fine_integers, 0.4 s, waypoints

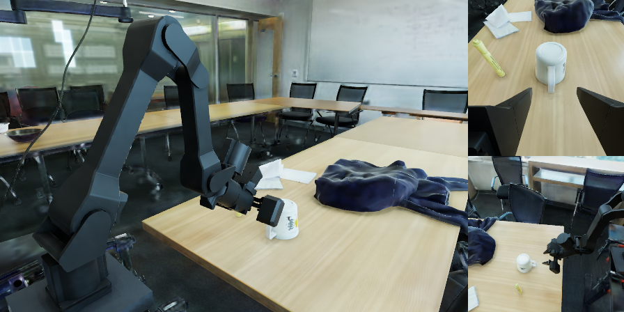R 432 25 123, 80 5 -60, 6 -100 0, 60. Camera -100 -378 472, 71 64 -30, 67 -74 0
43169,2478,12291,-27857,-847,-13976,5960

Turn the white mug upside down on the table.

done
